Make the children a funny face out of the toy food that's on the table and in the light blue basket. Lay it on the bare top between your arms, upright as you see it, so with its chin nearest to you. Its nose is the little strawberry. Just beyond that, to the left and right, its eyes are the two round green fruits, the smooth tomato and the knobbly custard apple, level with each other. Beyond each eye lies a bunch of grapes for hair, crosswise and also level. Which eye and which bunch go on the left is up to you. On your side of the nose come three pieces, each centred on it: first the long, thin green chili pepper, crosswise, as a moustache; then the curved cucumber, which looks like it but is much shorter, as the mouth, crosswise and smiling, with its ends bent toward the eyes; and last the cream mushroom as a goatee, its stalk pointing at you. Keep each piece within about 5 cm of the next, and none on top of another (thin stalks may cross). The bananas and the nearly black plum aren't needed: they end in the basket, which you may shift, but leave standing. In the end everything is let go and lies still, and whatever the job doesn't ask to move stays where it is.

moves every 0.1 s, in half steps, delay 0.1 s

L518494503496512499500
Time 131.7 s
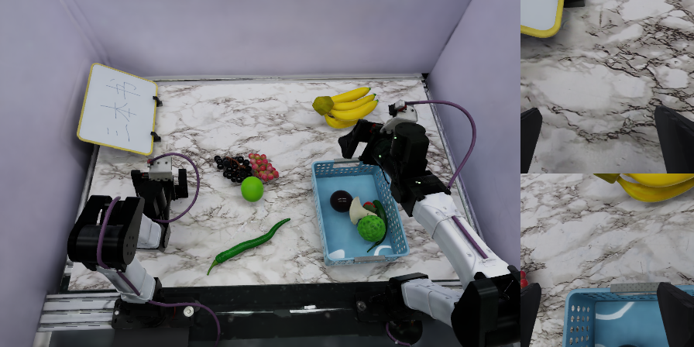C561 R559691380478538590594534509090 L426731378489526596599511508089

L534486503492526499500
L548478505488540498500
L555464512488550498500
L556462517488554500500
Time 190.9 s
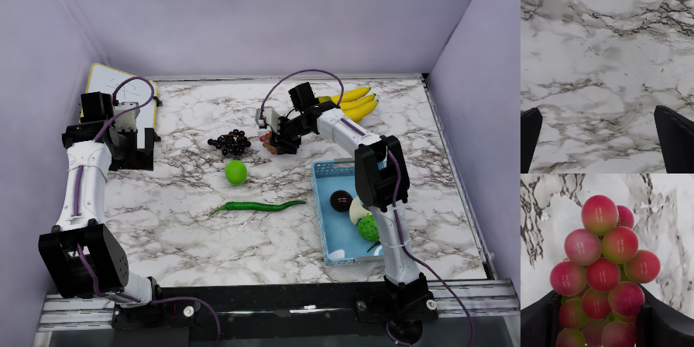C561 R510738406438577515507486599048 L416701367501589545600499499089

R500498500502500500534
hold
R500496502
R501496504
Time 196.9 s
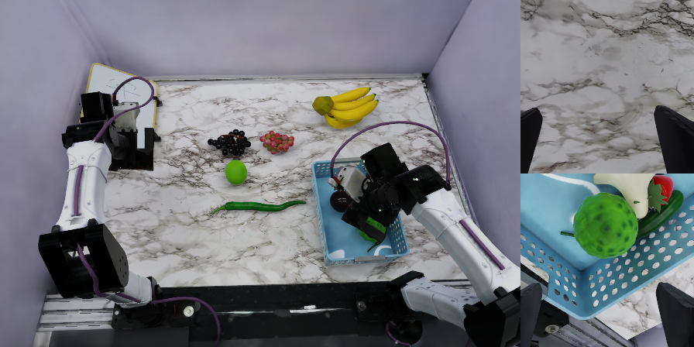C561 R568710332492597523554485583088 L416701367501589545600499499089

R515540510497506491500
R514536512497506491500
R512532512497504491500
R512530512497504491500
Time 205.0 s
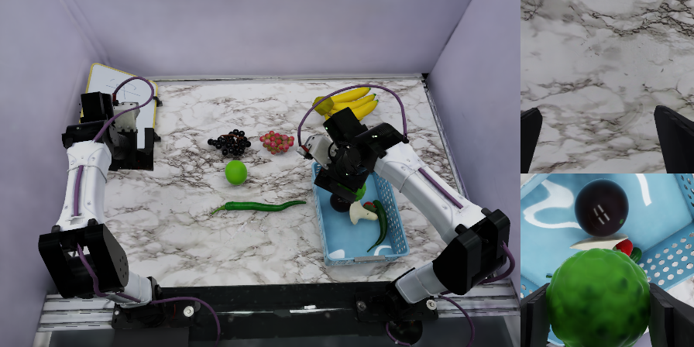C561 R549703354492597523549484586068 L416701367501589545600499499089

R448500536497498493490
R434496547499496494490
R448504535499498494490
R450506533497498493490
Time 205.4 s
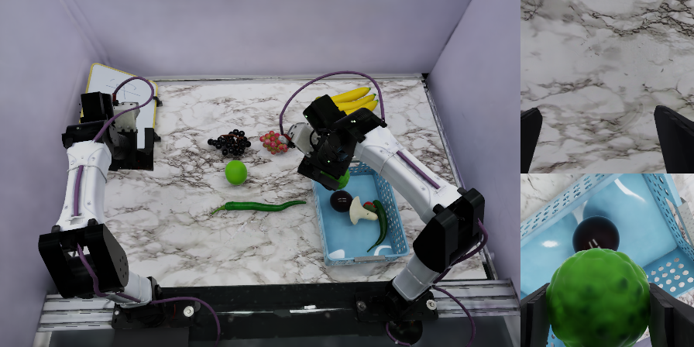C561 R540702360491597523547484587068 L416701367501589545600499499089

R448504533497498493490
R434498547497496493490
R446506534497496493490
R449512531495496491490
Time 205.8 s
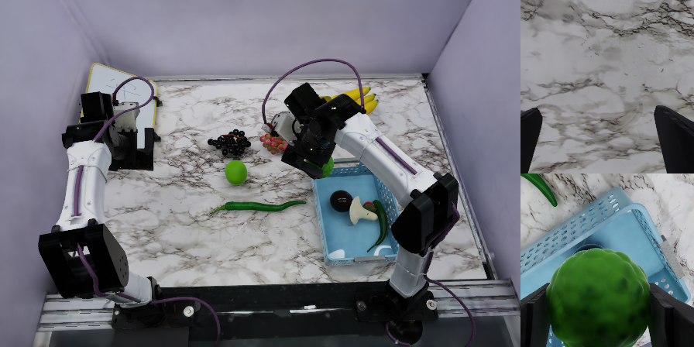C561 R531700367490597524545483588068 L416701367501589545600499499089

R451514527493496491490
R437506541497494493490
R449514531497496493490
R454534523495496491490
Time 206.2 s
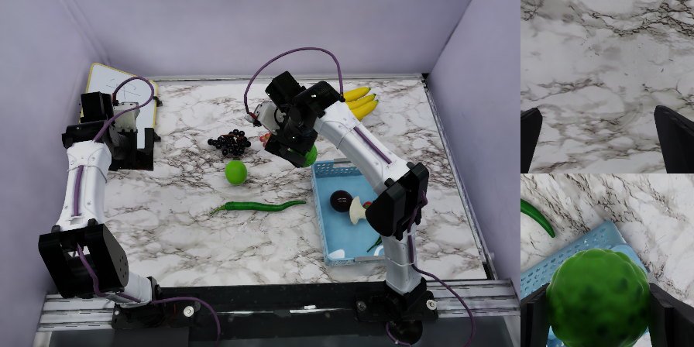C561 R519699376488596525542482589068 L416701367501589545600499499089

R458548520493494491490
R444554532497494491490
R456550526497494493490
R470570514495496491490
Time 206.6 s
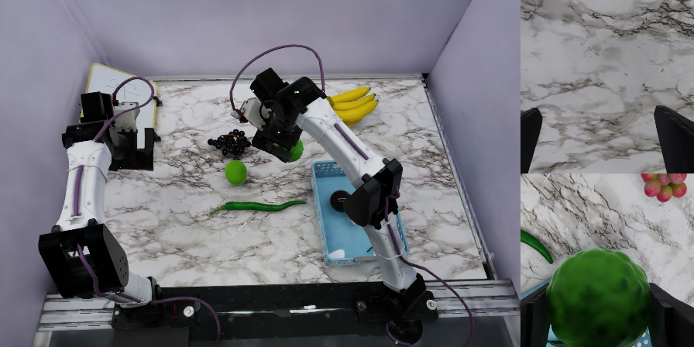C561 R513703381488596524540483590068 L416701367501589545600499499089

R483582503494496489490
R483592507495496491490
R478574513
R478582513
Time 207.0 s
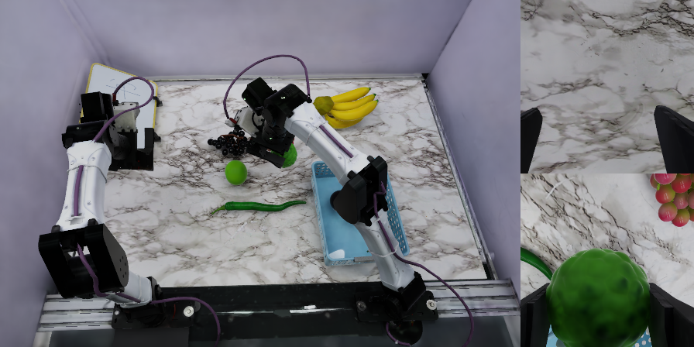C561 R511713381491598520539485591068 L416701367501589545600499499089

R482588511
R487594506
R486560510506498501490
R481538515511498506490
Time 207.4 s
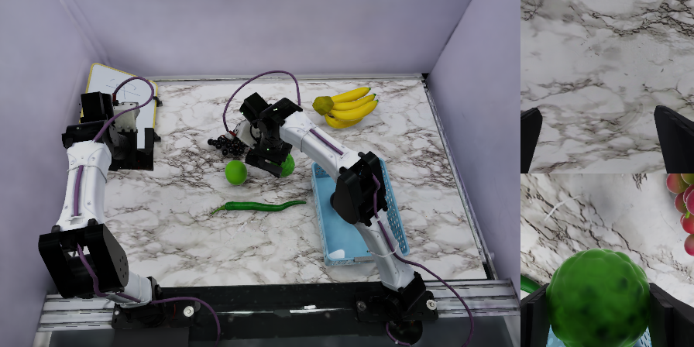C561 R510728381494599516538487592068 L416701367501589545600499499089

R484528514511498506490
R489532506508498503490
R491522503508498501490
R491510505508498503490
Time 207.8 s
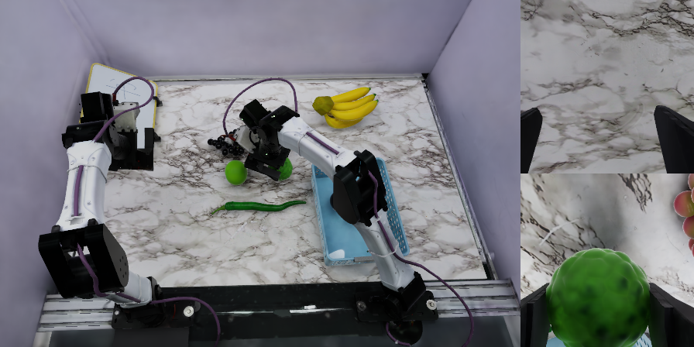C561 R510733382493598517538486591068 L416701367501589545600499499089

R493510503508498501490
R494510501506498501490
R496512501506498501490
R496514499506498501490
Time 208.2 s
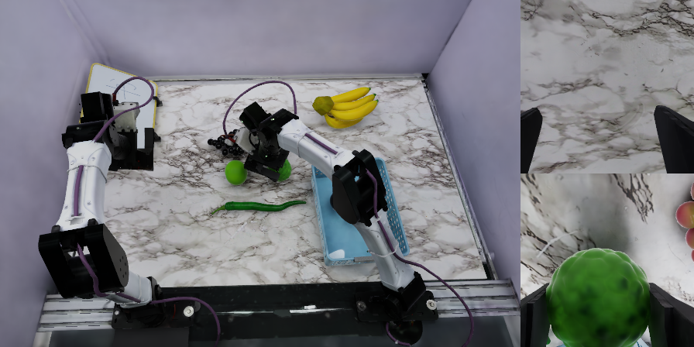C561 R509735382492598518538486591068 L416701367501589545600499499089

R496510499
R496504499
hold
hold
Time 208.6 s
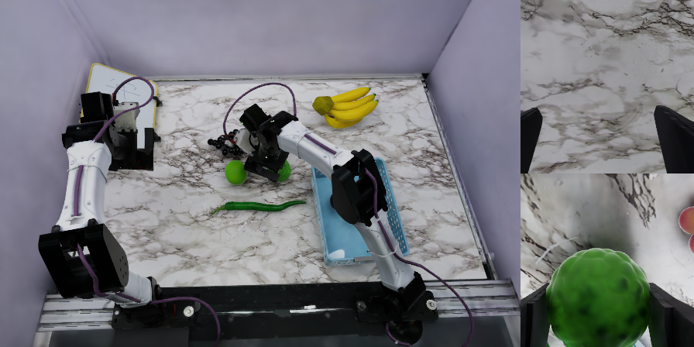C561 R509737382492598519538486591068 L416701367501589545600499499089

hold
hold
hold
hold
hold
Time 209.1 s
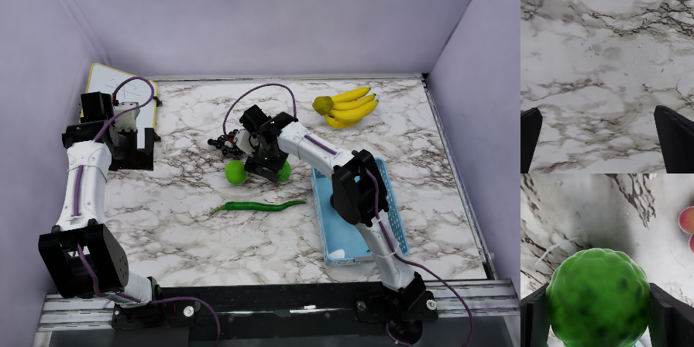C561 R509737382493598520538484591068 L416701367501589545600499499089

R498500500500498500522
R498500500500498500522
R498500500500498500521
hold
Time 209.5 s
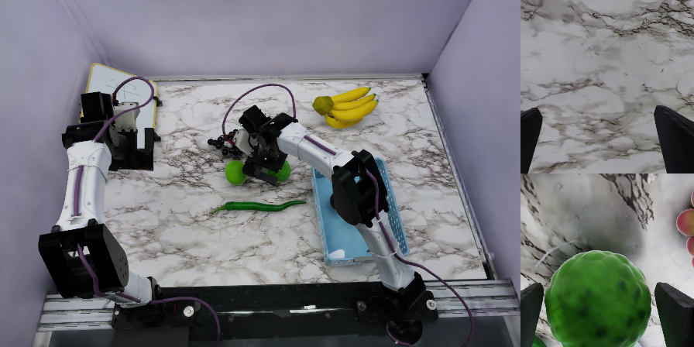C561 R508737383492597521538483591087 L416701367501589545600499499089

R503500496
R505500497
R505500497
R505500497
R503500496
R503500496
R503500496
R503500496
hold
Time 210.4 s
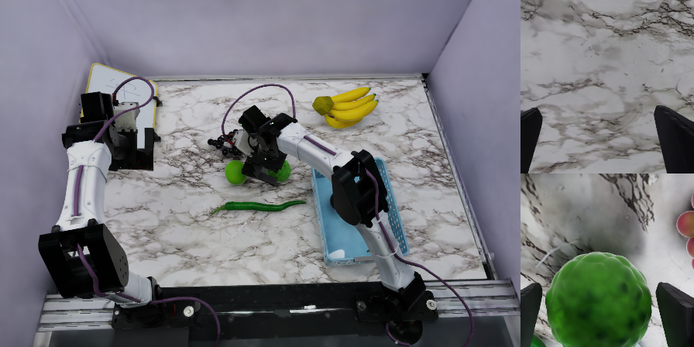C561 R508737383492597521537483591088 L416701367501589545600499499089

hold
hold
hold
hold
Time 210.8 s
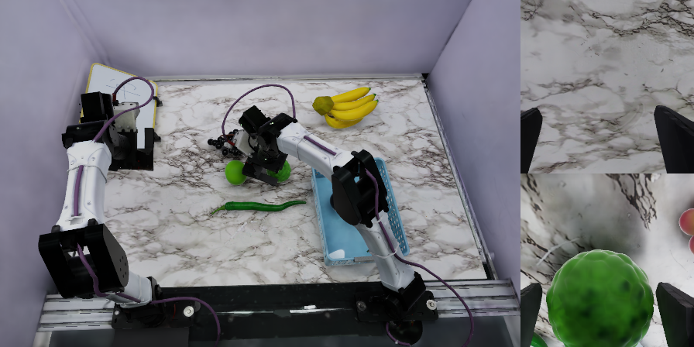C561 R509737382493598520537484591088 L416701367501589545600499499089

R498486500
R498472498
R495446493
R491422493
R503392480501502506500
R519374467498502510500
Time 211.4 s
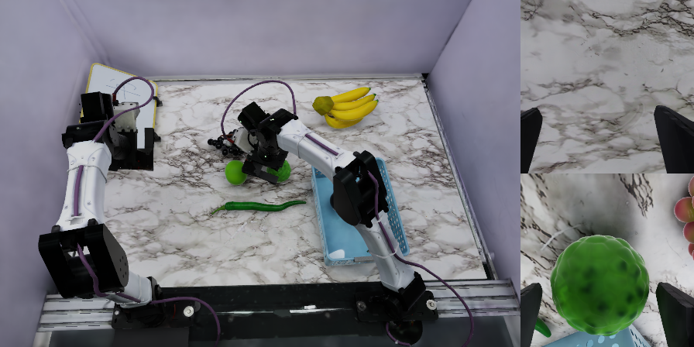C561 R508730381493598520536484592088 L416701367501589545600499499089

R550388453496502512500
R566406453496504514500
R576436453496502514500
R583464458492502511500
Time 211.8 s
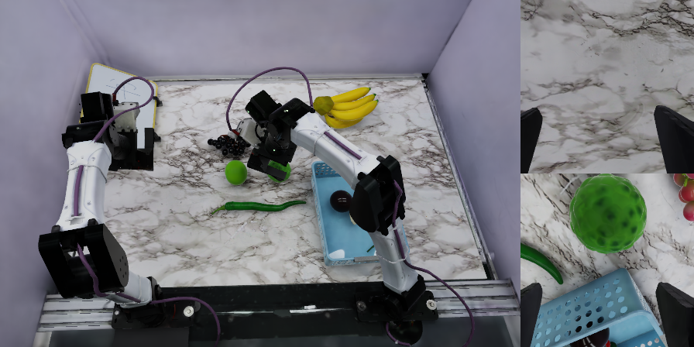C561 R514714375488597520537485592088 L416701367501589545600499499089

R580484464492500511500
R572488469494498513500
R567484470498498516500
R565476472500498516500
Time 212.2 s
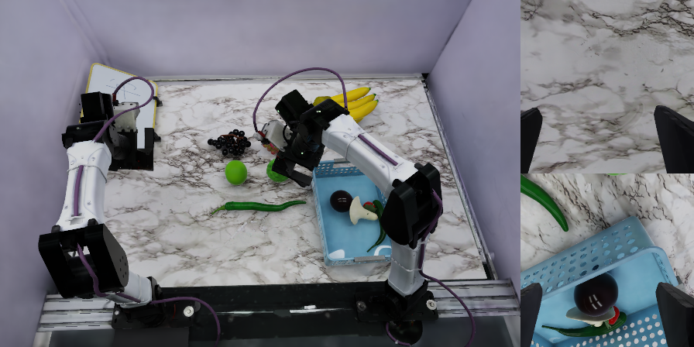C561 R529710367486598516539491591088 L416701367501589545600499499089

R565476472500496516500
R565478472500496516500
R570484468498496516500
R570488464496496516500
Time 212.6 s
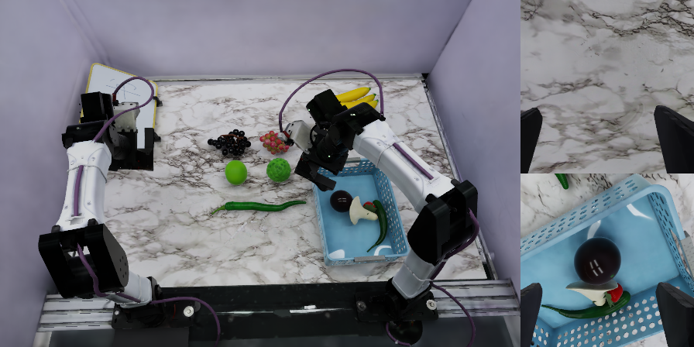C561 R541704361480597516541493591088 L416701367501589545600499499089

R571500460494494515500
R571512456492494513500
R572522454490492513500
R556548462490492511500
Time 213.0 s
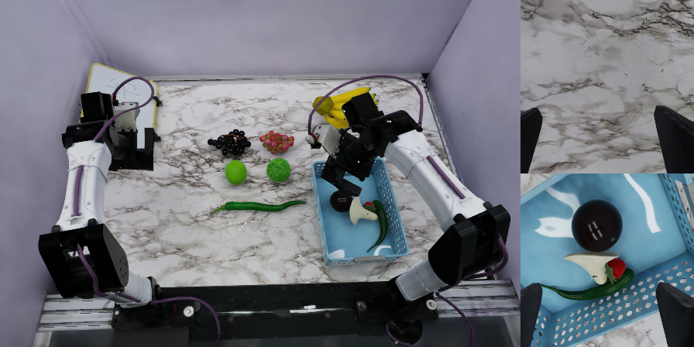C561 R553702356475595516542496590088 L416701367501589545600499499089

R537564471493492509500
R519574481495492507500
R507564497499492508500
R500552512505494509500
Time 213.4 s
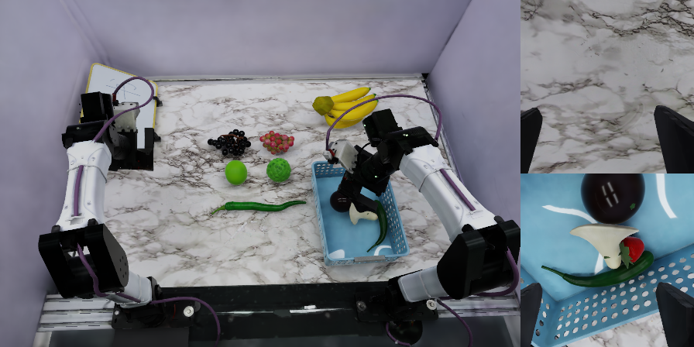C561 R562711348474596510541502591088 L416701367501589545600499499089

R495542517507496509500
R493538519507498509500
R491534517505498509500
R492530515503500507500
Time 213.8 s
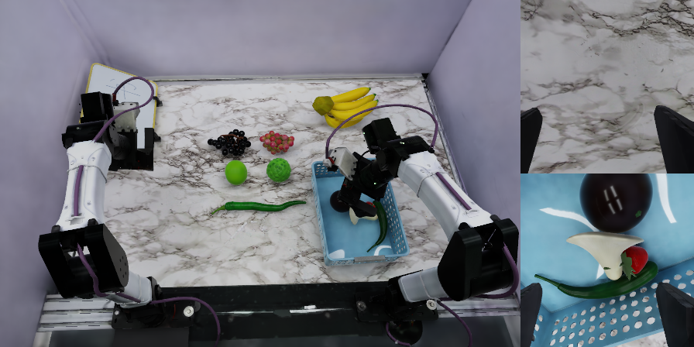C561 R562716348473596511540501592088 L416701367501589545600499499089

R492528513503500507500
R492528511501500506500
R493530509
R493526509
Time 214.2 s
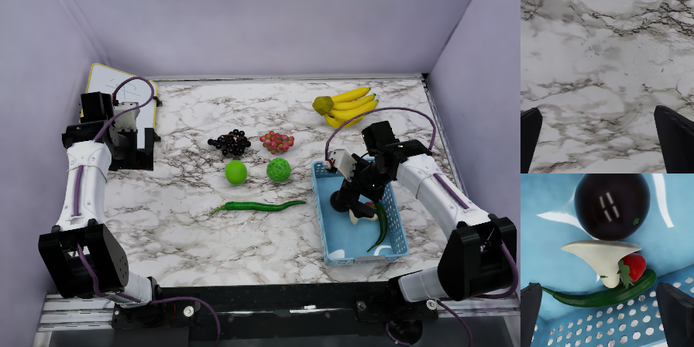C561 R562719349472595512540500592088 L416701367501589545600499499089

R493522509
R493518507
R493518507
R493518505
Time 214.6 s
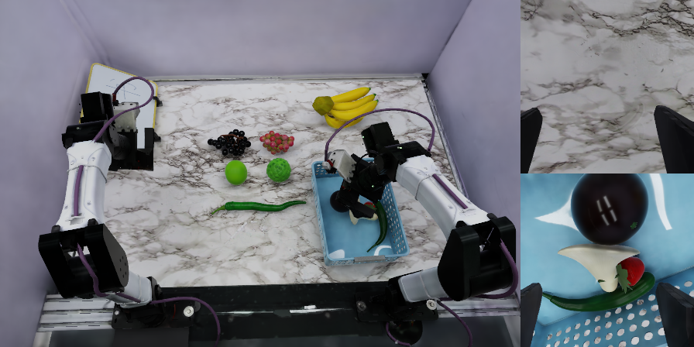C561 R562720350472595513540499592088 L416701367501589545600499499089

R493518503
R495516503
R498512502
R498508502
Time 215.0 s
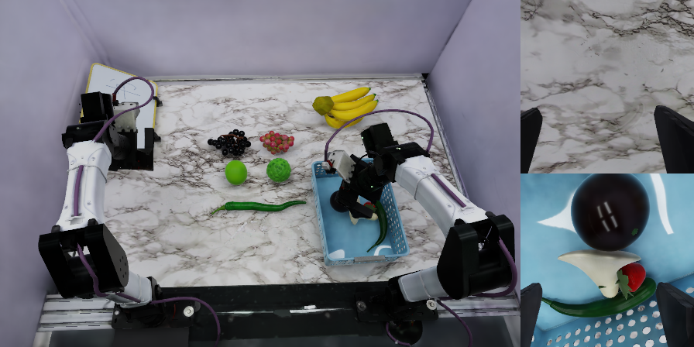C561 R561722350470595512540500592088 L416701367501589545600499499089

hold
hold
hold
hold
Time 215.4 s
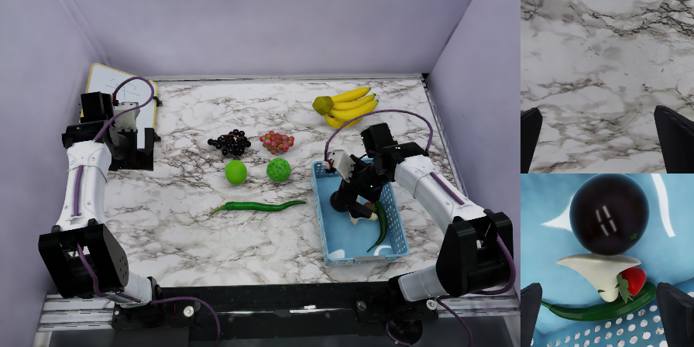C561 R561722350470594512540501592088 L416702367501589545600499499089

R507524495500502500500
R511546494500506500500
R511546494
R508542503502506500500
R500534514506506501500
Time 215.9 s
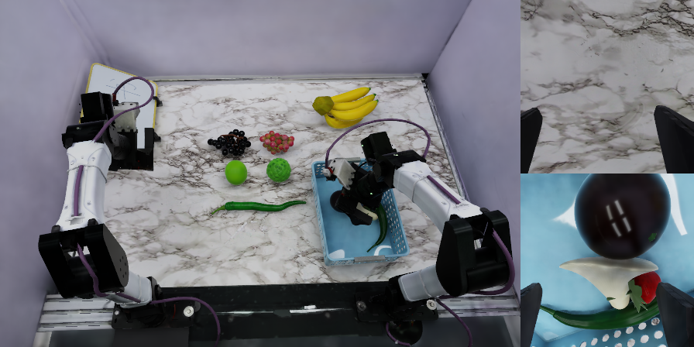C561 R563729348470595510541503591088 L416701367501589545600499499089

R500536514506506501500
R500526510504506501500
R500520512504506501500
R500516512504506501500
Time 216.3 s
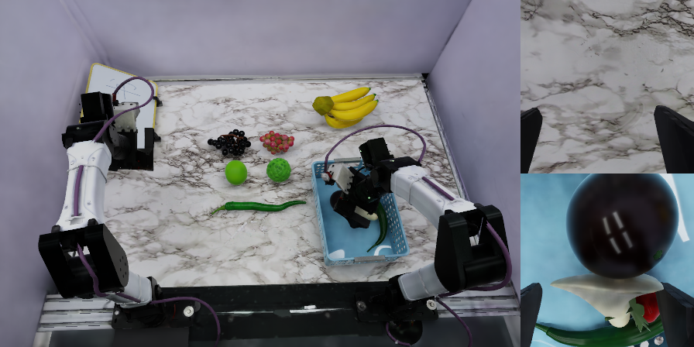C561 R563734348470595511541503591088 L416701367501589545600499499089

R501518508
R501516504
R501514506
R501514506
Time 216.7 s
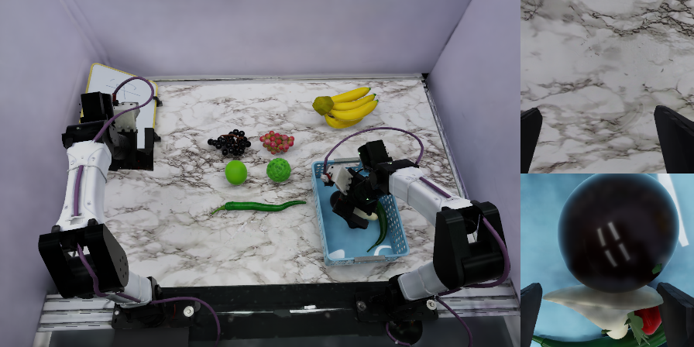C561 R563737348470595512541502591088 L416701367501589545600499499089

R501518504
R501514504
R501508504
R501502506
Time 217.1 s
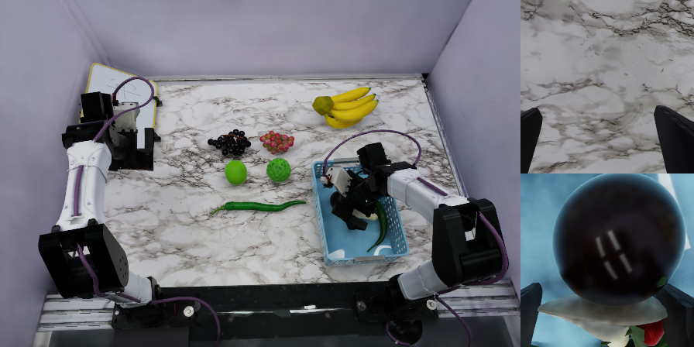C561 R563739349470595512541502591088 L416701367501589545600499499089

R501500504
hold
hold
R502500500500504498460
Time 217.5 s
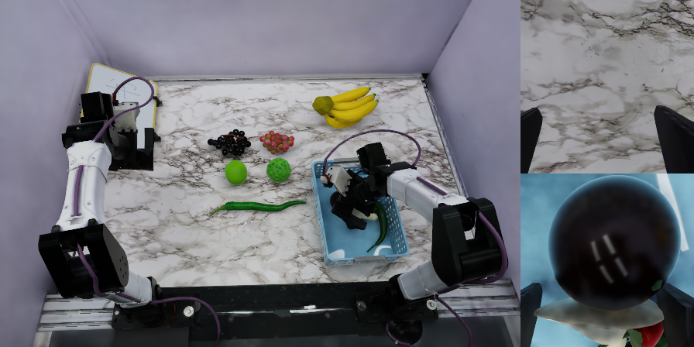C561 R562739349470594513542501591088 L416701367501589545600499499089

R502498500500502498460
R502498500500502498460
R504498501500500498460
R504498501500500498460
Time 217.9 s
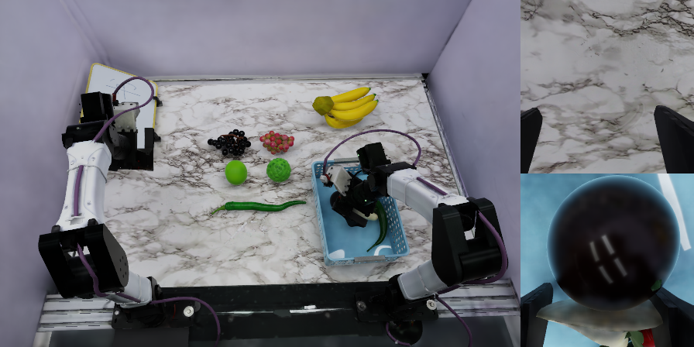C561 R562740349469594513543502590072 L416701367501589545600499499089

R502498500500500498460
R502486500
R502476500
R504456501
R502438502
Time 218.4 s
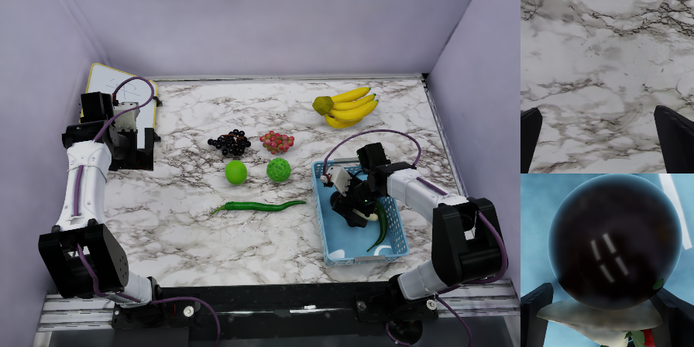C561 R563739348470595511543503590071 L416701367501589545600499499089

R501406508
R501386508
R502384502
R503392492
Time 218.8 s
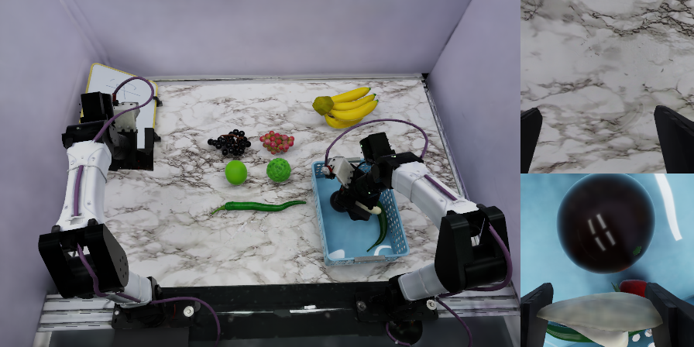C561 R562728351470594514544501590071 L416701367501589545600499499089

R505428483
R505458481
R504478484
R503482490
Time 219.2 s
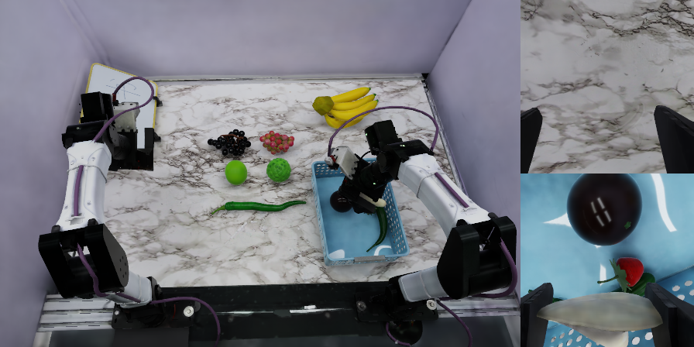C561 R562719350470595512544502590071 L416701367501589545600499499089

R502482498
R502480502
R501482504
R499484504
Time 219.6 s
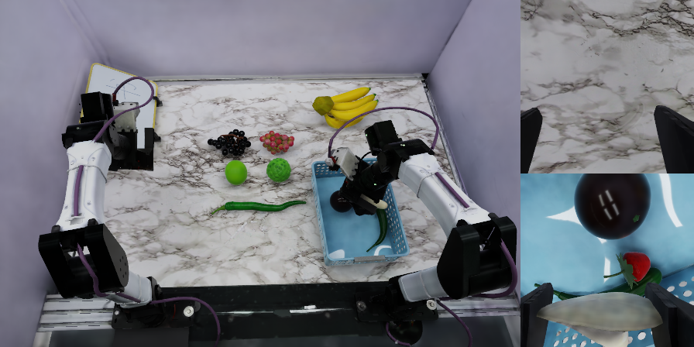C561 R563718349470595512544503590071 L416701367501589545600499499089

R500492502
hold
hold
hold
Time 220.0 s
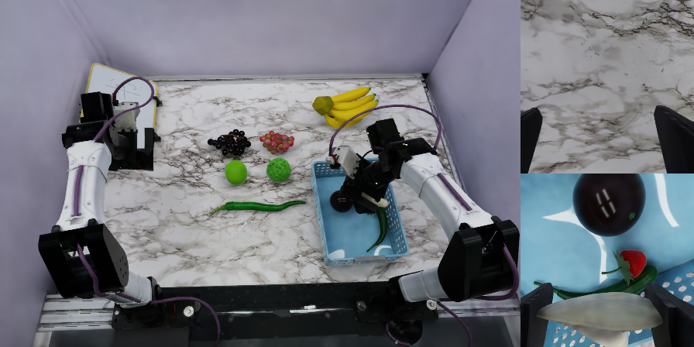C561 R563717349470595513544501590071 L416702367501589545600499499089

hold
R494470499500504500490
R486440496500508500490
R462436486502522500490
R438450470500536500490
R445478461496532499490
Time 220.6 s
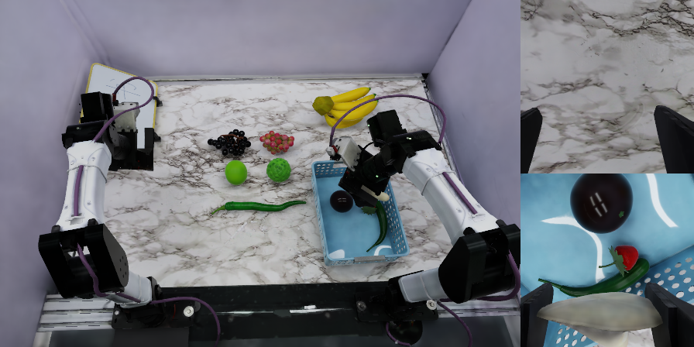C561 R560709350471594517548499588071 L416701367501589545600499499089

R441496463492542499490
R440504470494550499490
R447506478496544499490
R435508478500546500490
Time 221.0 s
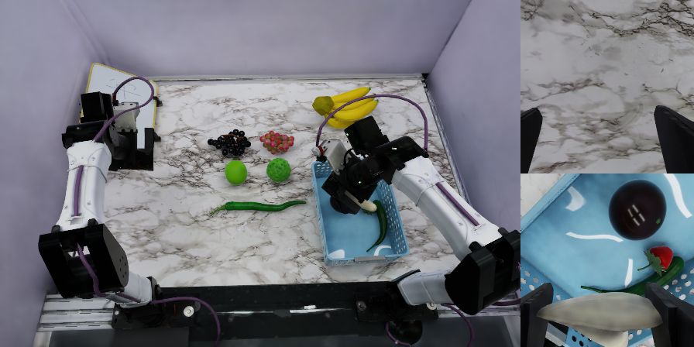C561 R548707343475595519562501578071 L416701367501589545600499499089

R432508481502552500490
R443508489504546501490
R431508487504548503490
R429510491504554501490
